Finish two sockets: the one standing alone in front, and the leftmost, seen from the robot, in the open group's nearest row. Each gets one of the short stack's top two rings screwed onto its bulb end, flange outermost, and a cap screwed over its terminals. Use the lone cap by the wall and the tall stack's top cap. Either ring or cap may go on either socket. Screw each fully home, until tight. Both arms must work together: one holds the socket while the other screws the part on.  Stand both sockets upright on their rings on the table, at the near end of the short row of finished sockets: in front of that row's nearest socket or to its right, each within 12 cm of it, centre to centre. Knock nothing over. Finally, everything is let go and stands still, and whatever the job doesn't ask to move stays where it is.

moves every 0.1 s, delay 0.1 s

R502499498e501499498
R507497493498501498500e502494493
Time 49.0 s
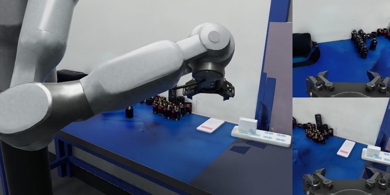C518 R542564448519559578598497479090e444546364 L382565557564558551562500422089e297522440

R516493484496503495500e505487485
R524487477493503492500e508480477
R529480473491503490500e513472471
R535473473490503487500e516465467
R539466474489503485500e519457464
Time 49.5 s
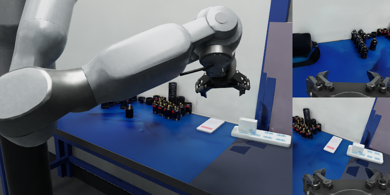C518 R553558438530563571595483474090e448538355 L382565557564558551562500422089e297522440

R540458480489502484500e525449464
R540451491488499483500e530443466
R538447505489497482500e536437471
R534444522490495481500e541433477
R527447539491493482500e546431485
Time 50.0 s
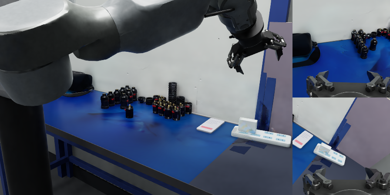C518 R574534433551562560585452477090e461512340 L382565557564558551562500422089e297522440

R518451558493490484500e552432495
R507459575496488486500e557435506
R494470590499486489500e560441516
R480484599501485493500e562449526
R468497604503485497500e563460536
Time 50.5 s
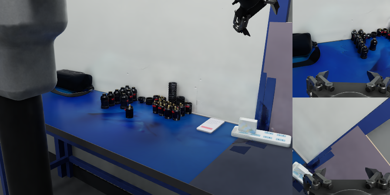C518 R581511465556550566572431491090e486483340 L382565557564558551562500422089e297522440

R457509604505485500500e562473543
R447521599507487505500e558486548
R439531590508489509500e553499550
R435538580509492513500e547512551
R435542567509495516500e540524549
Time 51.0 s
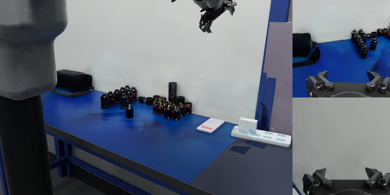C518 R562516512541541581576435495090e513474360 L382565557564558551562500422089e297522440

R436545555508498518500e532533546
R440546543507501520500e524539541
R445545532506503520500e516546535
R450551521505507522500e507552529
R453556511502508523500e501553523
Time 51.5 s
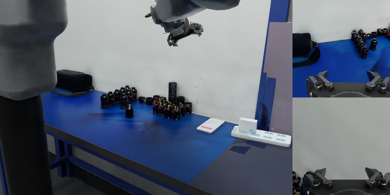C518 R538535534533539586591461483090e526489379 L382565557564558551562500422089e297522440

R460549504501508520500e495548516
R468543498500509518500e491543511
R472541494499509517500e489538507
R477534492498508514500e488533504
R481527492498507511500e489526502
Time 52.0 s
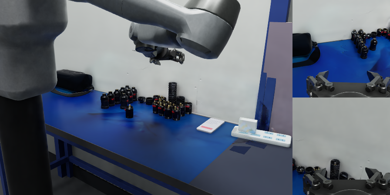C518 R523557534533549581594491467090e524510386 L382565557564558551562500422089e297522440

R486520494499505508500e491519501
R490512496499503505500e494511500
R496505498e497505500
R498500500
hold
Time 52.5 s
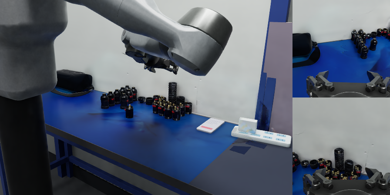C518 R518564532533554578592499461090e521517387 L382565557564558551562500422089e297522440

hold
hold
R501502508500500500460
R503505515500500500460
R507512534501500500467
R509518549501500500486
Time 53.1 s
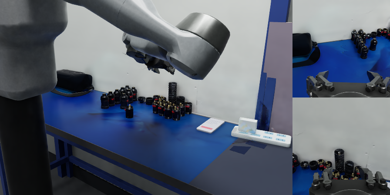C518 R520565536533554578592499461056e520521391 L382565557564558551562500422089e297522440

R509521554
R508520553e497520548
R510521546e499512542
R512521540
R509516527
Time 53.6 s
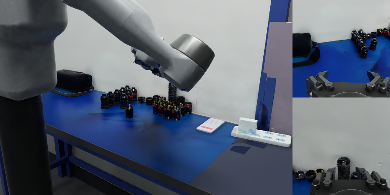C518 R525576558533553578592499461048e518532409 L382565557564558551562500422089e297522440

R505512518
R502505509
R501502503
hold
hold
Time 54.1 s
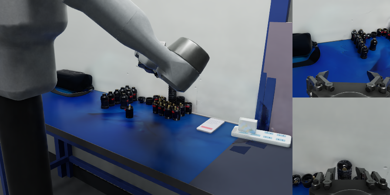C518 R527580564533553578592500461048e517534416 L382565557564558551562500422089e297522440

R501503504
R503506508
R504509513
R505511516
R505510515
R504508512e502497512
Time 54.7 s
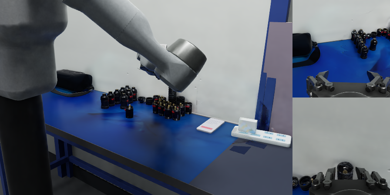C518 R529583569533553578592499461048e516535420 L382565557564558551562500422089e297522440

R503505508e503495509
R502503505
R501501502500500500480
R499501501500499500480
R499501501500499500486
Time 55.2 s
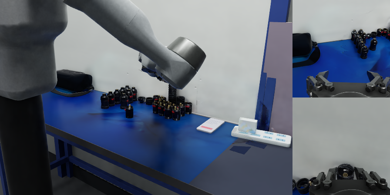C518 R530585572533553578592499461041e517534423 L382565557564558551562500422089e297522440

R501501500499500500488
R502501499499501500488
R501501499500500500488
hold
hold
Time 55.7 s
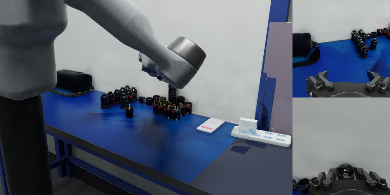C518 R530585573533553578592500461040e517534424 L382565557564558551562500422089e297522440

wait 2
R500497500
R500494500
R500483500
R500472500 Le489488505
R493465492502500501490 L511499502501504498462e483490518
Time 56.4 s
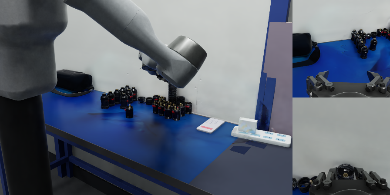C518 R530583572533554577592499462040e518533422 L382565557564557551562500422089e297523442

R485466482502500503490 L523501502501508498462
R471477480507499516490e508489471 L545499507502515494472
R463483483512498528490e505491463 L563496511504522491491
R464491487514497535490 L570497514504524490500e488516589
R465493493516497540490 L570498513504524491500e497513594
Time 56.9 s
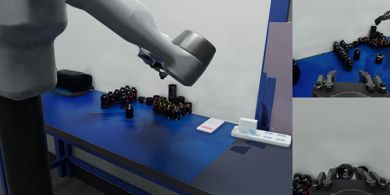C518 R516571566515551585589531466040e519530412 L403563560581548534540499408052e292526463

R466497495516497543490 L568500513504523492500
R466498495516497545490 L567499514503523491500
R467500495516498544490 L566499515503522491500
R465500497516498543490 L565499516504522492500
R463500498516497544490 L567499515504522492500
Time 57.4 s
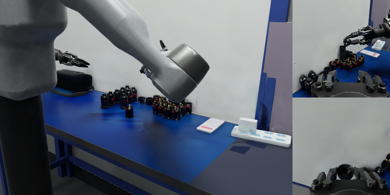C518 R497566565480517596540591492040e512537401 L439561563595532498497502400052e303536505

R462499499516497545490 L569498517504522491500
R472501500511498534490 L564503511502515493500
R479502501507499523490 L557507506501508496500
R491498502504500511490 L539509498499503498500
R496500502502500504490 L524506498
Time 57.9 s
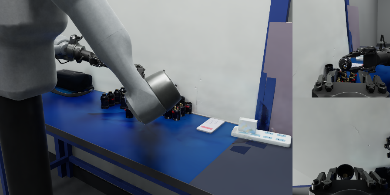C518 R483565564475483595483598513040e498549404 L470562565593523472469509405052e333545527

R500498501 L509504501
R501498501 L503501501
R500497501 L500500503
R500497501 L500500503
R500498501 L500500503
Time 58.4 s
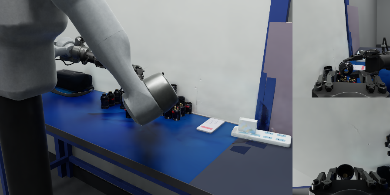C518 R482566564476481595481597514040e497551404 L474563565593522471469509405052e338547528

hold
hold
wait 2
L503501499
L506502499501500501500
L514502497
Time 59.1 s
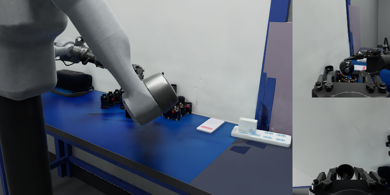C518 R482565564476481595481597515040e497551405 L475563565593522472470509405052e338547528

L520502495
L518502494
L513503496
L509501499
L506501499
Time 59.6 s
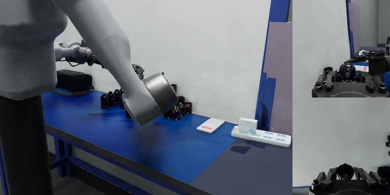C518 R482565564476481595481597515040e497551405 L482565563593523472470509405052e343548528

L503500499500500501475
L502500499500500501475
L502498499500500500483
L501498499500500500489
L501498499500500500489
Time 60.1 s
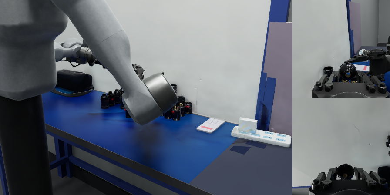C518 R482565564476481595481597515040e497551405 L483565563593524473470509405039e344548528

L501498499500500499490
L501498499
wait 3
R500500499499500500514
R500500499499500500512
R500501499500500500510 L496499501
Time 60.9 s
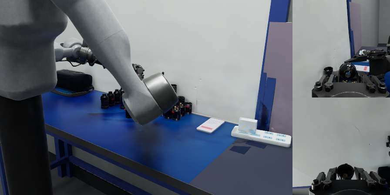C518 R482565564476481595481597515045e497551404 L483565563593523473470509405039e344548528

L489499504
R502502494500501499500 L481497504497497503490
R502503488 L476494503493494505490
R501509478497502488500 L476490493482486510490
R501514473494504477500 L478487485473479514490
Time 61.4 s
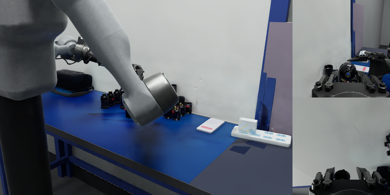C518 R482567561476483596485598514051e498549401 L476562564594526477477497403039e337547527

R497516471492505468500 L481484475469477515490
R493518474490506463500 L482483476468475516490
R488518474489506460500 L481485475470478517490e448437543
R486517473490506459500 L477491474465475521490e461440542
R486517474490506460500 L476497472467477521490e474454530
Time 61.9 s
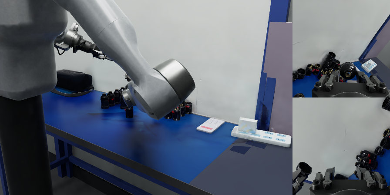C518 R482577549488513598548588494051e503540388 L470553558592538497517451415039e322540527

R485518475490506462500 L475501472470480520490e483465523
R485517476490506461500 L480504476480488516490e488471519
R484518476489506461500 L487504485491496509490e492477515
R483519479490505464500 L496501496
R484520481492505467500 L498502501
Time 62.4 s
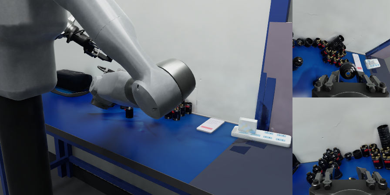C518 R479587537519532593592528472051e503540387 L464552550584555500543434438039e316526536

R488530489495504479500 L499502502e495484509
R490539496496502490500 L499502502e494479512
R497533499498501495500 L497502503
R498523501 L499502501
R499512501 L499501501
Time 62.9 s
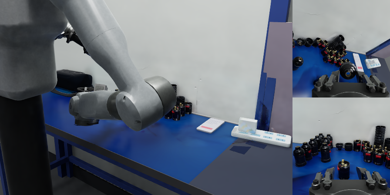C518 R475600533532531589594500466051e495548391 L463552550583555500544435438039e314522538

R499505501 Le497488507
Le497488506
hold
hold
hold
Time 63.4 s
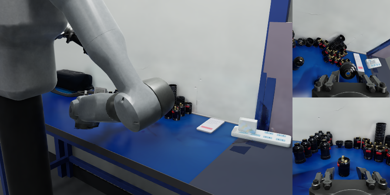C518 R475602533532531589594499466051e494549391 L463553550583556500544435438039e314520540

hold
hold
hold
R501503504
R503506508
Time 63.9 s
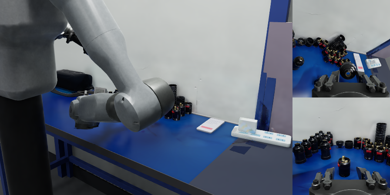C518 R475603533532531589594499466051e494549392 L463553550583556500544435438039e314519540

R505512515
R507516520
R509516523
R509515523
R508511520
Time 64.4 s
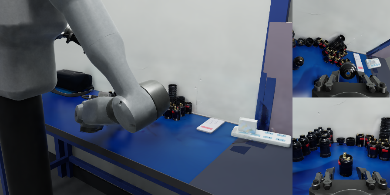C518 R477609541532531590594499467051e492552398 L463553550583556501544435438039e314519540

R507507517
R506504515
R506504514
R505503510
R505501506
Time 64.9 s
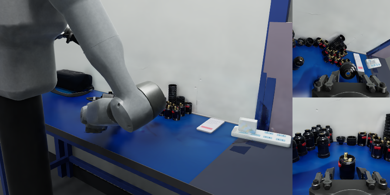C518 R480613549532531590594499467051e490554404 L463553550583556501544435438039e314519540

R503500503500500501468
R502500501500500500468
R503499500500501500477
R502500500500501500487
R502500500500500500487
